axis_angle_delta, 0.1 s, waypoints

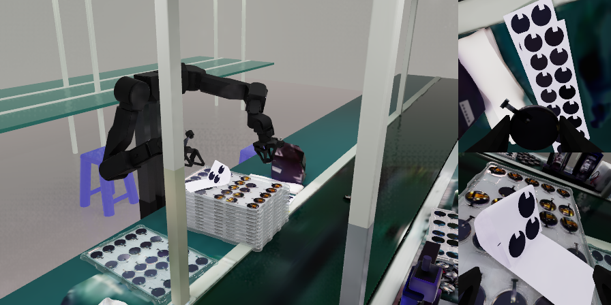R 375 -226 230, 93 2 -36, 13 -94 31, 99. L 537 91 184, 15 8 -99, -24 -96 -11, 44. Camera 1376 -1470 861, -52 78 -34, 83 56 0

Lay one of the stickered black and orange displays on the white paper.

left position: -1.1 5.3 -4.0; rotation: 0.25 -0.13 0.96 11.1; gripper: 3.8
